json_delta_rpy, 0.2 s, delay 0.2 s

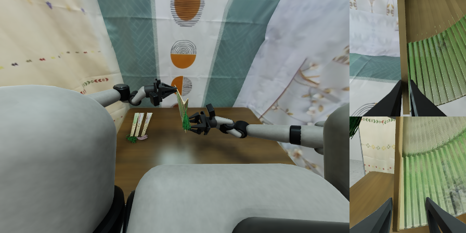R 361 -1 175, -11 99 1, 99 11 9, 42. L 475 56 292, 11 -99 1, -16 -3 -99, 10. Base. Camera 63 58 533, 70 0 -72, -1 -100 0

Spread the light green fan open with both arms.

{"right": {"position": {"x": -14.1, "y": -4.0, "z": 4.6}, "rotation": {"roll": -0.7, "pitch": 7.1, "yaw": 0.0}, "grip": 0.06}, "left": {"position": {"x": 4.7, "y": -0.7, "z": 19.7}, "rotation": {"roll": 0.7, "pitch": -7.0, "yaw": 0.2}, "grip": 0.00}}
